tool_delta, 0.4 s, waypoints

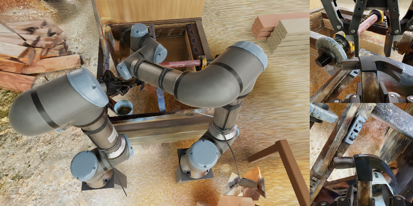R -122 861 628, -14 98 -10, 57 0 -82, 46. L -169 895 599, 70 54 47, 58 -4 -81, 29. Camera 1011, -2 88 47, 100 2 0

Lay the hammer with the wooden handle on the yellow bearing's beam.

R501500523499500499499 L500502500500500500471
